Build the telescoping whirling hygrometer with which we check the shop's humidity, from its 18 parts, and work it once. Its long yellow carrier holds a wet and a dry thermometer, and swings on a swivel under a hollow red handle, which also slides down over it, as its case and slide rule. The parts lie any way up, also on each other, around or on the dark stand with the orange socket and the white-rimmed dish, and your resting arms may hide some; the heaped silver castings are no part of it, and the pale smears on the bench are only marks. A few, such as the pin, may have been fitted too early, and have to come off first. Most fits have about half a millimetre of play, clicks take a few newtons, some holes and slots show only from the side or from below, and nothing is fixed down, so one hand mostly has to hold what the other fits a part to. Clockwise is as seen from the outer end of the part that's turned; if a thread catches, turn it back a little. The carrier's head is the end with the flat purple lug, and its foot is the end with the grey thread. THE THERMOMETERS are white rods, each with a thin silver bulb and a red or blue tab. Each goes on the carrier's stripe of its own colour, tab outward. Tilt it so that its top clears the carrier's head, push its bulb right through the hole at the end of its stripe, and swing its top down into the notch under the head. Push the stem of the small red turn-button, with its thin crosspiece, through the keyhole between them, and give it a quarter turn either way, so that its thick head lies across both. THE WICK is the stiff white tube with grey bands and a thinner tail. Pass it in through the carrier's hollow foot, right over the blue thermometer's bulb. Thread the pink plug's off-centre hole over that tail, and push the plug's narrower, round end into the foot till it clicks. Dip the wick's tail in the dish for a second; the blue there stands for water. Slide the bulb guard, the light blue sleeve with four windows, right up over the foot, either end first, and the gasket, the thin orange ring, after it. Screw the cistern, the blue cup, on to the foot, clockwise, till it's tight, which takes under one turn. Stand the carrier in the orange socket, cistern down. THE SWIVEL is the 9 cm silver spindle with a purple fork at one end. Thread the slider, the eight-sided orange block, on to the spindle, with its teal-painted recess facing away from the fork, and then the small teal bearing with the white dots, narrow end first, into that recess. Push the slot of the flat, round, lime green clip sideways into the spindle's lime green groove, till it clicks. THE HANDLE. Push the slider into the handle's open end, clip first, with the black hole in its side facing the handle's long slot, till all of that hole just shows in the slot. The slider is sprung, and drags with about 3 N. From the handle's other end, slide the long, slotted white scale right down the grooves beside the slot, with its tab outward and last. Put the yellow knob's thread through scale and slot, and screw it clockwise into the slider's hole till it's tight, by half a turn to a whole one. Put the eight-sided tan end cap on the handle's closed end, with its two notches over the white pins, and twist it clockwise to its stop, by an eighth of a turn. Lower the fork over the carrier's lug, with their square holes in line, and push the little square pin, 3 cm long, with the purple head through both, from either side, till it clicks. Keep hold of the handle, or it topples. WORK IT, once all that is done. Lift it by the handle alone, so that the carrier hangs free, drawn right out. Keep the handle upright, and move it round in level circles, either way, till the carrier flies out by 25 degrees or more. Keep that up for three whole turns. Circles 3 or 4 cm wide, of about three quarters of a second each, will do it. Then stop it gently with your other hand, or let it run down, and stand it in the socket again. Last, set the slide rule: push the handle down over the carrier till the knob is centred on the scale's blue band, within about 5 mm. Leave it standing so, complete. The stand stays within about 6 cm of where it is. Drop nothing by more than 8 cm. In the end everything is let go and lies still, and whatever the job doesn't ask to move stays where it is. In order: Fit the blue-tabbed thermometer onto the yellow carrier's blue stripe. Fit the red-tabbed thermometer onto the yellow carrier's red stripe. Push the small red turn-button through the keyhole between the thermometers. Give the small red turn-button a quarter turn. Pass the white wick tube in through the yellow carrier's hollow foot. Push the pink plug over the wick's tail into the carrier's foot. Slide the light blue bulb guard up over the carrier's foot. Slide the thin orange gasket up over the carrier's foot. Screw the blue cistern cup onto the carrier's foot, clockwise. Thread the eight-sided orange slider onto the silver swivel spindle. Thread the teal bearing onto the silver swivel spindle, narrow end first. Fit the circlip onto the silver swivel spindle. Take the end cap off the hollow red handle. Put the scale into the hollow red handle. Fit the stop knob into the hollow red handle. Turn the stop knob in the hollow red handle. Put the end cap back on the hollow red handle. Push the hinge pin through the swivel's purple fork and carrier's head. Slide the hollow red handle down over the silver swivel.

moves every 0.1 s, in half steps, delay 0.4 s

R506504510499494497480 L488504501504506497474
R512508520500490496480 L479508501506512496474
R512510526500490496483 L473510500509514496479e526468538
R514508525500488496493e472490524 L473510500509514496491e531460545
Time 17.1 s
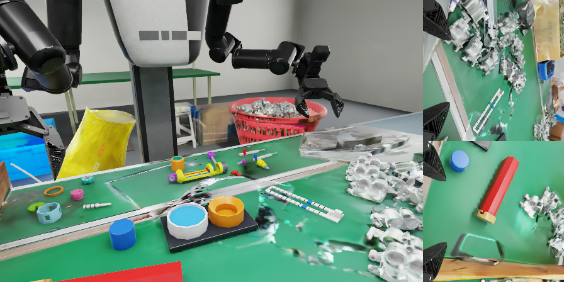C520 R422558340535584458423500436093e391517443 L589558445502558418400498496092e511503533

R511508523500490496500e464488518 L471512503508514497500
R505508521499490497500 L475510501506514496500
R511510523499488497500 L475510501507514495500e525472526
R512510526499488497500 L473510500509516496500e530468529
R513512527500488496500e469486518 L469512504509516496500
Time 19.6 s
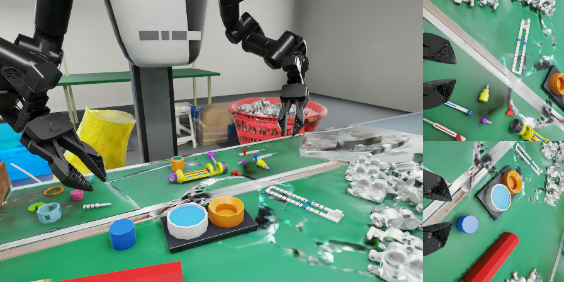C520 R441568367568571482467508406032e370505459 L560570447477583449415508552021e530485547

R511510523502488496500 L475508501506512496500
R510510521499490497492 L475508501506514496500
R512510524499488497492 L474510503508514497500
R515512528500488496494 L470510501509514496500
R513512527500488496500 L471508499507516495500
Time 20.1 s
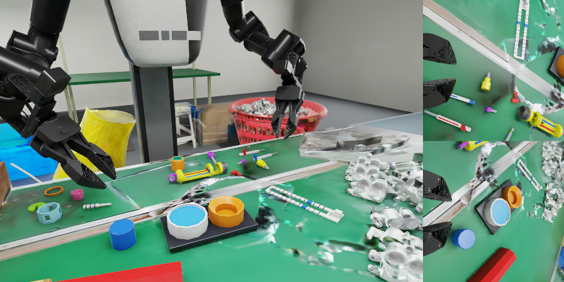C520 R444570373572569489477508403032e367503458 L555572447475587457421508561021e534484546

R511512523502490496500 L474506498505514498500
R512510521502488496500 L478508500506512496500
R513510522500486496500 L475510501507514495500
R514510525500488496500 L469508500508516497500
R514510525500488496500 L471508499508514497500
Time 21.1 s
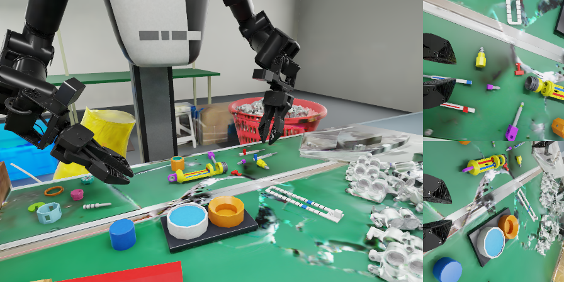C520 R452574385578563504498508400025e365502455 L543578448474593475438503578021e545484542

R512508521499490497500 L476508499506512496500
R512508520499490497500 L483504498503506499500
R513510522500488496500 L494500499
R514512525500486496500
R514512525500486496500
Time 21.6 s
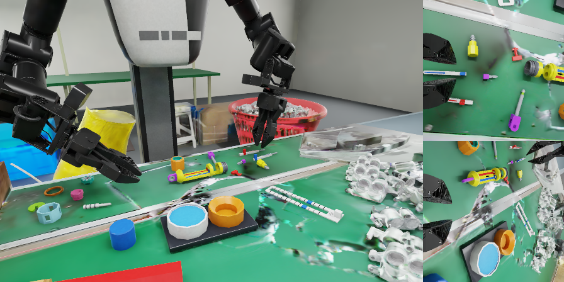C520 R455575390580560512509507401025e366503453 L537580449475596485447500585021e549486538

R511508519499490497500
R511508519499490497500
R512508520499488497500
R511510519499490497500
R510508516499492497500
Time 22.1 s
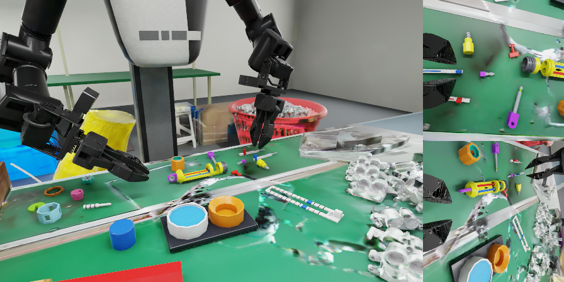C520 R459578396580556520520505402025e366504451 L536580448475596485448500585021e550486537

R507508517499492497500
R508506515499492497500
R505506512501494498500
R506506510501494498500
R506504510499494497500
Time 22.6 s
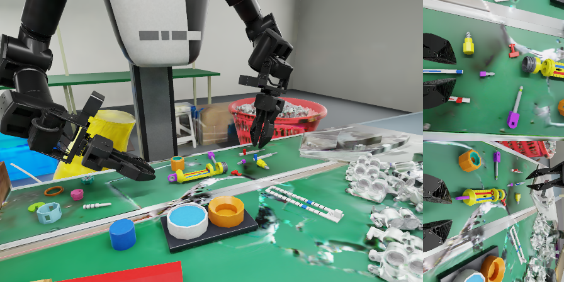C520 R462579401580554526528503404025e368506449 L536580449475596485448500586021e550486537

R506504510499494497500
R504506509
R503506508500496500500
R504504509500494500500
R505502507
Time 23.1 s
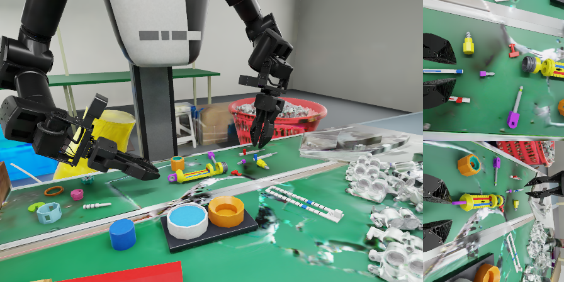C520 R464580403580552530533503406025e369507447 L536580449475596485448500586021e550486537

R505502507499496497500
R504504509
R503504508500496500500
R505502507500496500500
R505502507499496497500
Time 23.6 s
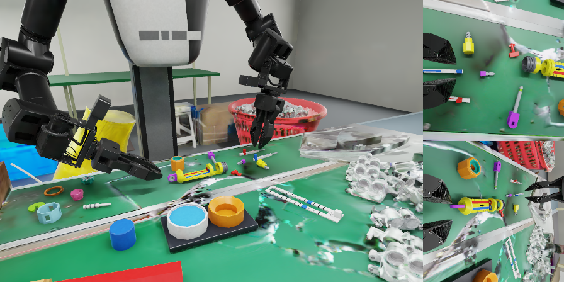C520 R465581405579552532537502407025e369507446 L536580449475596485448500586021e550486537

R504504509499496497500
R504506509501496498500
R504502504
hold
hold
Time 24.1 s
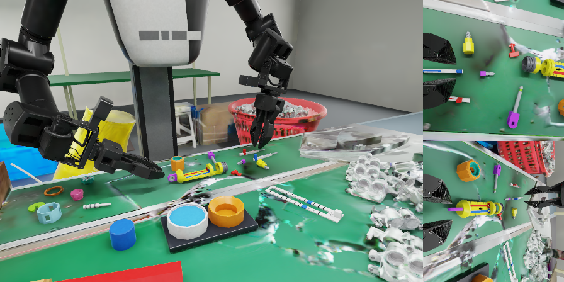C520 R466581407579551535540501408025e370508445 L536580449475596485448500586021e550486537

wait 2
R507504504 L498510499
R510510507 L498518499
R510512507 L499522497
R509510504 L498520495499500502500
R510508503502500501500 L498516495
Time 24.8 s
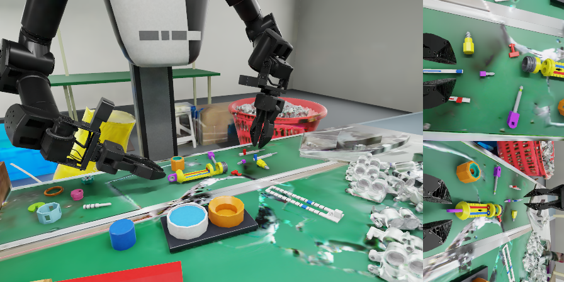C520 R466582408579550536541501409025e371508444 L536580449475596485448500586021e550487537

R505504503 L500510496
R505506503 L497510496
R505508503 L497512496
R507506504 L497512496
R505506503 L498512495
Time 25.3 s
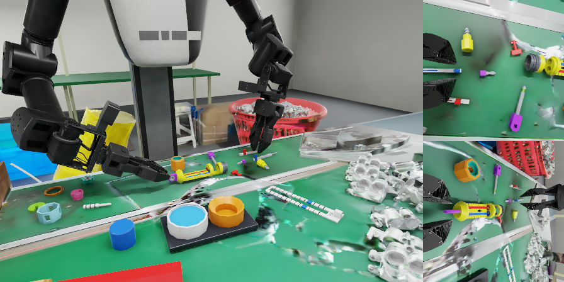C520 R469584409579550536541502409025e373509444 L536585449475596486449499586021e549488536

R505506503 L498512495
R505506503 L500510496
R505506503 L500508496
R504506502 L500508496
R504506502 L500506496497498501493
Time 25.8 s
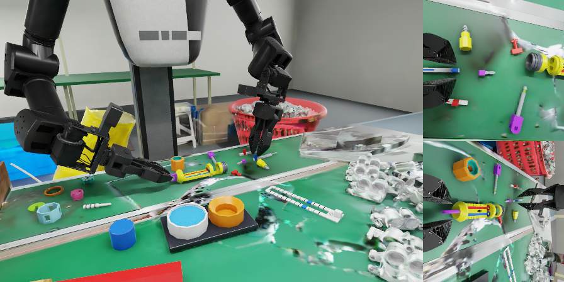C520 R470585410579550536541502409025e374510444 L535587448475596486449499586021e549489535

R506506501 L500502496497498501493
R506506501 L501500498500500500495
R505506503
R505506503
R507506504
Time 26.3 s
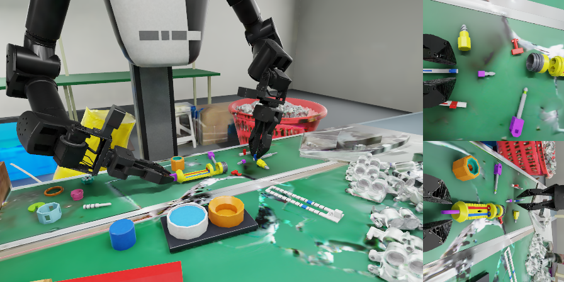C520 R471587410579550536541502409025e375511444 L535589448475596485448500586016e549490535

R506506501
R504504502500498500489 L500500500500500500485
R500502500500500500489 L500500500500500500485
R500500500500500500491 L500500500500500500492
hold
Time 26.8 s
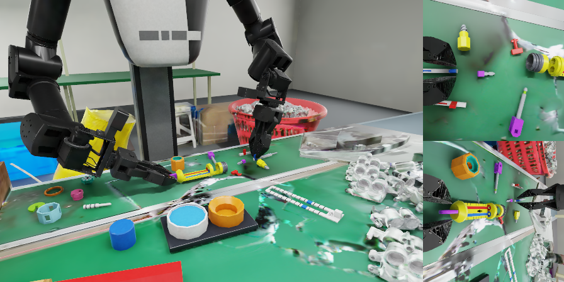C520 R473588411579550536541502409025e376511444 L535589448474596485449499586015e549490535

hold
hold
hold
hold
R500500500500500500487
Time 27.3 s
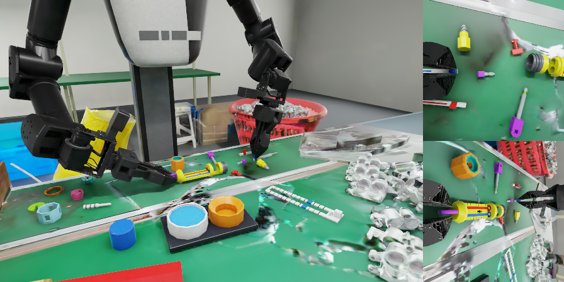C520 R473588411578550537541502409014e377511444 L535589448474596485449499586004e549490535

R500500500500500500487
R500500500500500500492
R500500500500500500495
R500500500500500500495
R500500500500500500495
hold
